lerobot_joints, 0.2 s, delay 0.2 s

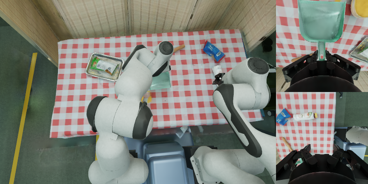R joints 0 -41 -1 -153 0 113 45, 335 -255 305, 1 0 -100, -100 1 -1, 85. L joints -2 23 -22 -117 27 149 87, 597 3 133, 23 0 -97, -9 100 -2, 26. Camera 102 161 1175, 29 -2 -96, -7 -100 0
{"right_j1.pos": -0.1, "right_j2.pos": -40.8, "right_j3.pos": -0.8, "right_j4.pos": -153.3, "right_j5.pos": -0.2, "right_j6.pos": 113.4, "right_j7.pos": 44.8, "right_grip.pos": 100, "left_j1.pos": -1.7, "left_j2.pos": 23.4, "left_j3.pos": -21.9, "left_j4.pos": -116.6, "left_j5.pos": 26.5, "left_j6.pos": 148.6, "left_j7.pos": 86.7, "left_grip.pos": 30}

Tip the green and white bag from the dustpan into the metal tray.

{"right_j1.pos": -0.1, "right_j2.pos": -40.8, "right_j3.pos": -0.8, "right_j4.pos": -153.3, "right_j5.pos": -0.2, "right_j6.pos": 113.4, "right_j7.pos": 44.8, "right_grip.pos": 100, "left_j1.pos": -5.4, "left_j2.pos": 20.4, "left_j3.pos": -23.4, "left_j4.pos": -120.6, "left_j5.pos": 26.1, "left_j6.pos": 146.2, "left_j7.pos": 79.0, "left_grip.pos": 0}
